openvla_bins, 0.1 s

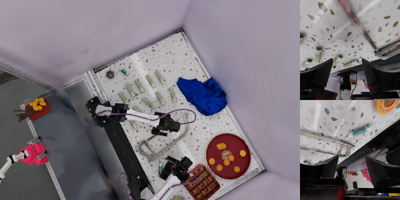R 86 410 1266, -16 22 96, -42 87 -27, 84. L 31 154 1347, -4 14 99, -16 98 -14, 89. Camera 1434, 0 -16 -99

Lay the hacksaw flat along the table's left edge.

137 134 124 128 128 123 240 124 139 127 128 129 139 255
